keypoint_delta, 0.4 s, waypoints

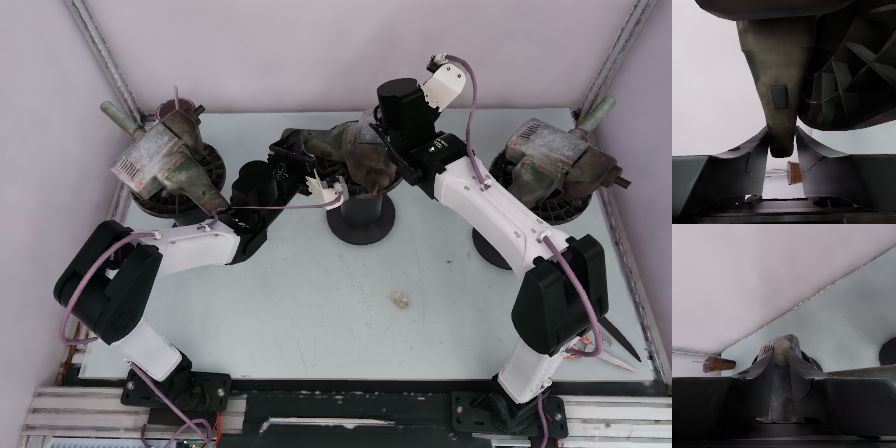R 91 662 641, 16 34 93, 84 45 -31, 24. L -98 730 632, 53 6 85, 11 98 -14, 39. Camera 967, -3 85 52, 100 4 0

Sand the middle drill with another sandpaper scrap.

R492503469508520490468498506 L500500500496461506505538494
